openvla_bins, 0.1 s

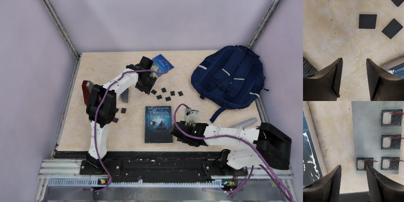R 174 182 958, 5 -6 100, 99 16 -4, 39. L -34 -59 1074, 22 18 96, 85 44 -28, 39. Camera 970, -3 -49 -87

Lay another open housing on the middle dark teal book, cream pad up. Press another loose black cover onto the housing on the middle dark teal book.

128 128 128 128 128 128 111 136 124 135 126 128 130 110
